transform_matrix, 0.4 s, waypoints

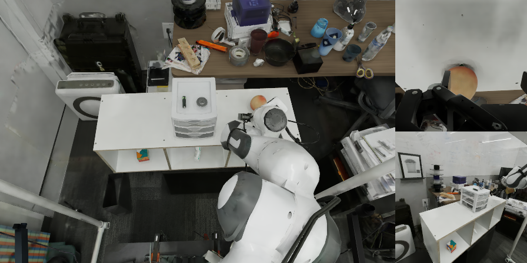R 674 -260 383, 52 -4 -85, 7 100 0, 88. Camera 128 -20 1315, 46 0 -89, 0 -100 0
matrix: -0.852 0.075 0.518 0.674 0.062 0.997 -0.042 -0.260 -0.519 -0.004 -0.855 0.383; gripper: 0.088

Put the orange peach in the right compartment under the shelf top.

matrix: -0.812 0.074 0.579 0.718 0.062 0.997 -0.040 -0.285 -0.580 0.004 -0.815 0.386
